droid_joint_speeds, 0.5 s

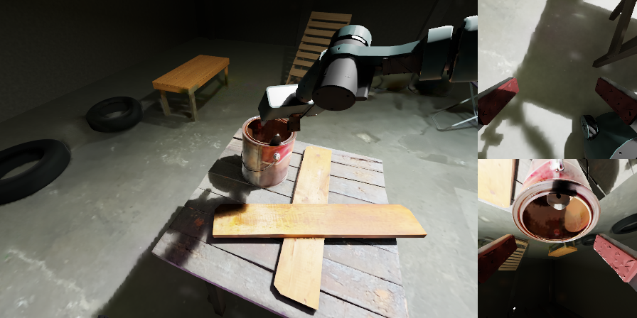R joints 45 89 149 63 86 -46 59, 827 -116 259, 60 14 -79, -22 98 1, 85. L joints -84 -89 105 -104 19 46 -21, 467 410 -307, 44 1 -90, -2 -100 -2, 86. Base. Camera 347 -2 553, 74 -1 -67, 0 -100 0

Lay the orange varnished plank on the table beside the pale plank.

[0.28, -0.09, -0.02, 0.15, 0.23, -0.06, -0.09, 0.00, 0.00, 0.00, 0.00, 0.00, 0.00, 0.00, 0.00, 0.00, 0.000, 0.000, 0.000]
